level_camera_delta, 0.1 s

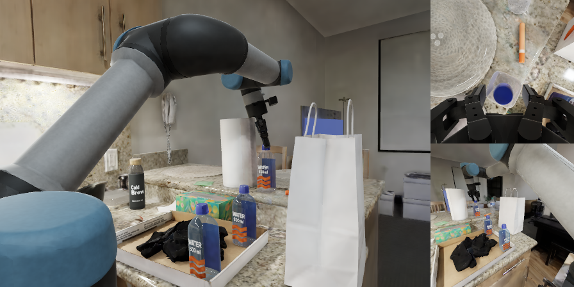R 190 66 984, 25 97 -4, -14 0 -99, 52. Camera 366, 0 6 100, 100 3 0

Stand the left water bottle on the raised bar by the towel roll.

R500499500500500500499
